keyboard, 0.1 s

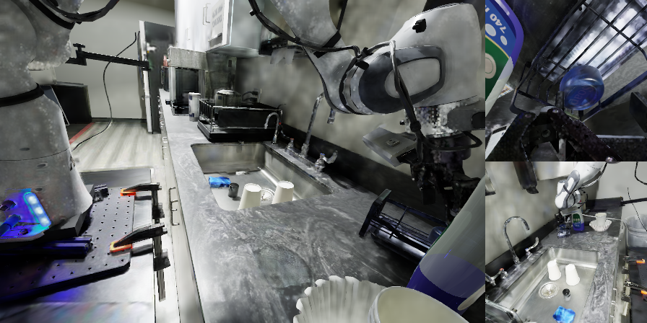R 409 193 312, 39 91 -11, 23 2 97, 68. Camera 299, 4 39 92, 99 -11 0

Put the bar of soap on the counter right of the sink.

> d1 f3 s2 x1
